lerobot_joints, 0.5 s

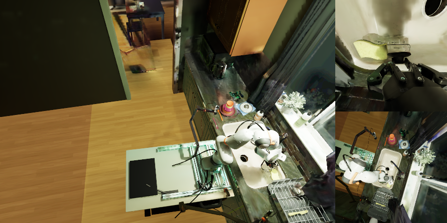R joints -2 24 -9 -136 -36 179 28, 566 -70 -24, 31 -13 -94, 6 99 -12, 40. Camera -558 -589 1702, 7 60 -80, 99 -12 0
{"j1.pos": -1.7, "j2.pos": 23.9, "j3.pos": -9.2, "j4.pos": -135.7, "j5.pos": -36.1, "j6.pos": 178.7, "j7.pos": 27.7, "grip.pos": 46}

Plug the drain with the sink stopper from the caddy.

{"j1.pos": 30.2, "j2.pos": 16.5, "j3.pos": -42.1, "j4.pos": -151.9, "j5.pos": -58.0, "j6.pos": 184.9, "j7.pos": 66.4, "grip.pos": 1}
